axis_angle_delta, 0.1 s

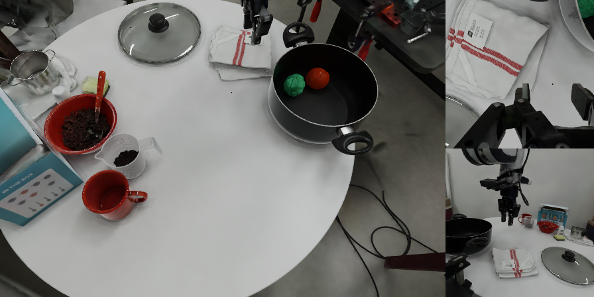R 476 -5 156, 0 1 -100, 26 96 1, 51. Camera 827 430 661, -24 -38 -89, -85 53 0

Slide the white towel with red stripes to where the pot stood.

position: 0.6 -1.0 -0.8; rotation: 0.00 0.00 -1.00 15.4; gripper: 5.1
